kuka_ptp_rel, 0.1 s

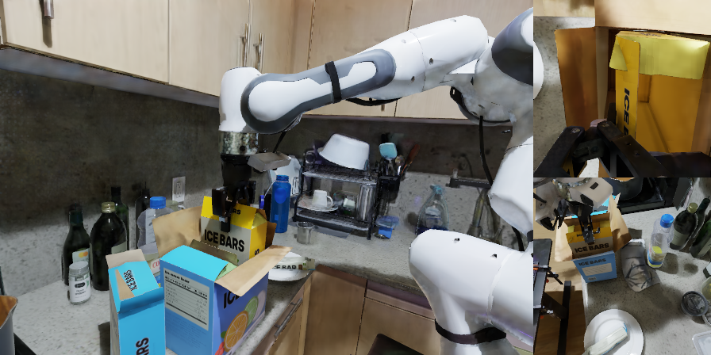R joints 67 -25 -56 -127 -24 111 13, 480 28 260, -1 -3 -100, -13 99 -3, 68. Camera 90 469 478, 57 -81 -17, -81 -58 7

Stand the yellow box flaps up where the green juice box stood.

PTP_REL {A1 0.14, A2 -0.26, A3 1.06, A4 3.09, A5 0.42, A6 -3.38, A7 -0.18}
GRIP(67.2)
